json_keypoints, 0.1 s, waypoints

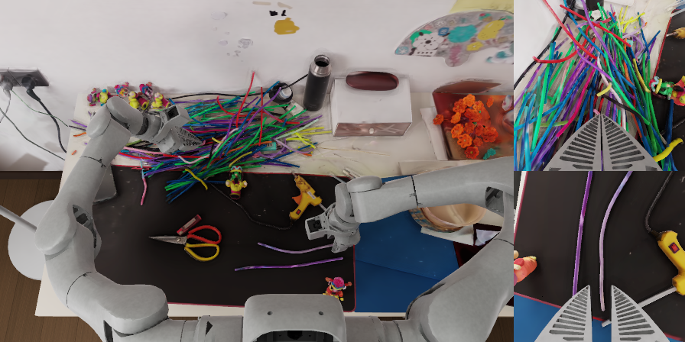R 289 -159 37, -4 0 -100, 97 22 -4, 29. L 597 237 42, 20 -49 -85, -92 -38 0, 0. Camera -15 40 1256, 39 1 -92, 0 -100 -1
{"right": {"points": [294.6, -158.4, 156.5, 265.6, -164.0, 37.7, 313.1, -153.2, 35.6]}, "left": {"points": [572.7, 295.0, 143.7, 587.4, 232.7, 41.7, 605.8, 240.4, 41.6]}}

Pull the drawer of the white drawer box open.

{"right": {"points": [310.6, -168.6, 223.2, 281.1, -174.3, 104.4, 330.1, -163.3, 102.3]}, "left": {"points": [553.0, 301.1, 200.5, 569.3, 238.1, 99.1, 587.7, 246.0, 99.2]}}
